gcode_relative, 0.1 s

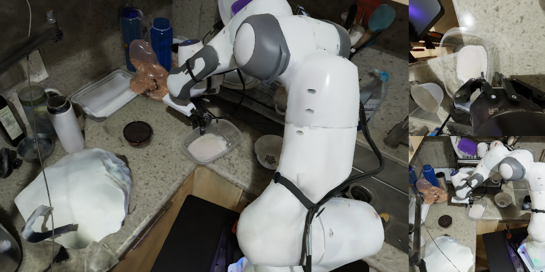R 449 336 38, -12 -22 -97, 46 86 -25, 37. Camera -264 151 855, 64 14 -76, 32 -94 9

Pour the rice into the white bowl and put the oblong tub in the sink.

G91 G1 X0.0 Y0.0 Z0.0 A0.0 B0.0 C0.0 S37.3
